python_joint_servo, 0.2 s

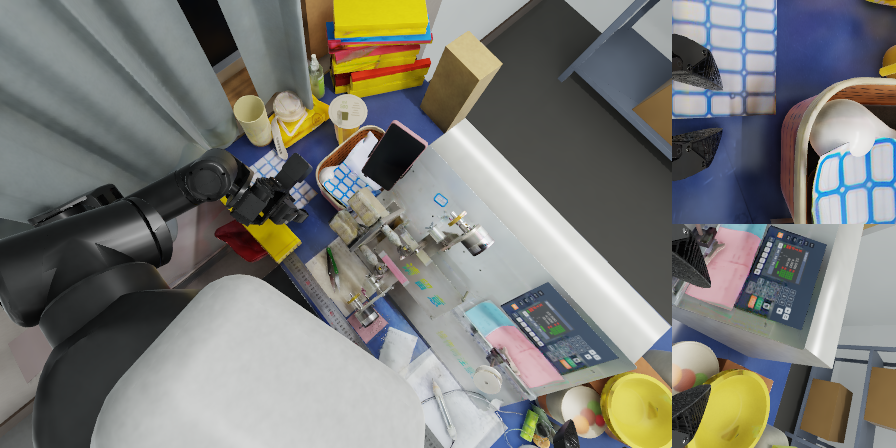R joints 3 -8 -47 -129 31 46 93, 378 -448 221, 76 30 -58, 39 -92 2, 92. L joints 29 32 11 -132 85 68 57, 259 281 15, 36 2 -93, 5 -100 0, 39. Camera 174 23 857, 15 18 -97, 76 -65 0
right.servo_j([0.060, -0.135, -0.822, -2.259, 0.547, 0.808, 1.621])
right.gripper.move(0.092)
left.servo_j([0.501, 0.557, 0.184, -2.309, 1.483, 1.189, 0.992])
left.gripper.move(0.039)

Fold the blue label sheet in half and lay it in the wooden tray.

left.servo_j([0.505, 0.556, 0.178, -2.306, 1.467, 1.182, 0.977])
left.gripper.move(0.038)
